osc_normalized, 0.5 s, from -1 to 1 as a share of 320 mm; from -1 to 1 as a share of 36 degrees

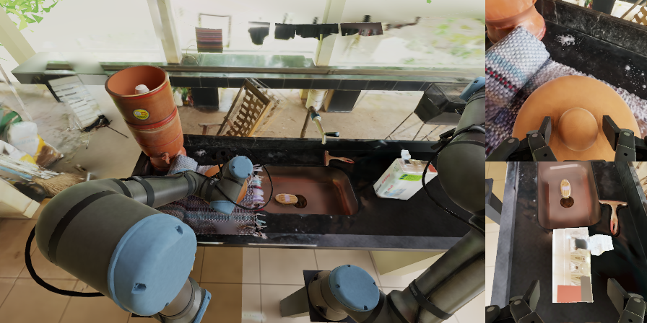R 454 -769 275, -2 47 -88, 100 -6 -6, 88. L 447 113 119, 50 29 -82, 50 -86 0, 70. Camera -97 21 894, 63 0 -78, 2 -100 2

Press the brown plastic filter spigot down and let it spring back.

[0.000, 0.000, 0.000, 0.000, 0.000, 0.000, -1.00, -0.012, -0.007, 0.081, 0.000, 0.000, 0.000, -0.59]
